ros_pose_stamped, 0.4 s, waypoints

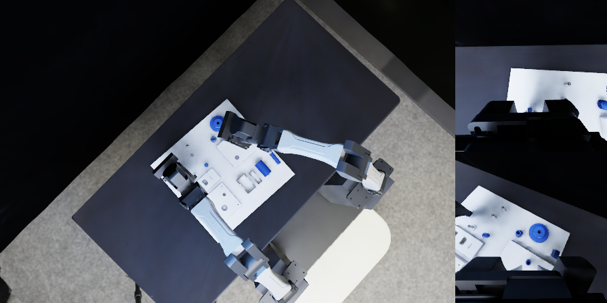R 481 -57 59, 52 21 -83, 38 -93 0, 34. L 542 189 31, 54 -3 -84, -6 -100 0, 15. Camera 402 99 1428, 5 -6 -100, -75 -66 0
right_pose: {position: {x: 0.4812, y: -0.0574, z: 0.0594}, orientation: {x: -0.939, y: -0.184, z: -0.286, w: 0.058}}
right_gripper: {position: 0.0338}
left_pose: {position: {x: 0.5425, y: 0.1895, z: 0.0311}, orientation: {x: 0.959, y: -0.027, z: 0.284, w: 0.009}}
left_gripper: {position: 0.0146}

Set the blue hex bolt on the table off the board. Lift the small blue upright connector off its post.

right_pose: {position: {x: 0.4888, y: -0.0508, z: 0.0394}, orientation: {x: -0.939, y: -0.184, z: -0.284, w: 0.057}}
right_gripper: {position: 0.0340}
left_pose: {position: {x: 0.5426, y: 0.1891, z: 0.0312}, orientation: {x: 0.958, y: -0.026, z: 0.285, w: 0.012}}
left_gripper: {position: 0.0000}
